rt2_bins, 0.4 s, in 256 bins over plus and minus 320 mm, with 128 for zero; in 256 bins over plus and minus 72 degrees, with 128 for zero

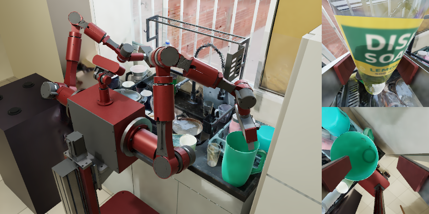R 314 -539 321, 24 -16 -96, -73 -67 -7, 79. L 595 148 415, 93 -30 -19, -34 -91 -22, 60. Camera -634 -850 1125, 63 53 -56, 64 -76 0

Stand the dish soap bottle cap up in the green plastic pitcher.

0 128 128 128 128 128 128 38 76 75 132 151 128 92 128
